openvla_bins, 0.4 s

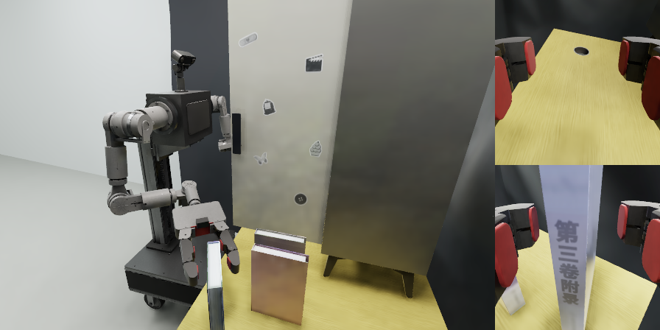R -93 305 691, 36 48 -80, -93 12 -34, 106. L 395 29 1422, 89 42 -16, -27 22 -94, 106. Base. Head 0 34. Camera 707, 0 -94 -34

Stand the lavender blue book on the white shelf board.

128 129 127 129 129 127 60 128 128 128 128 128 128 255 128 128 128 128 128
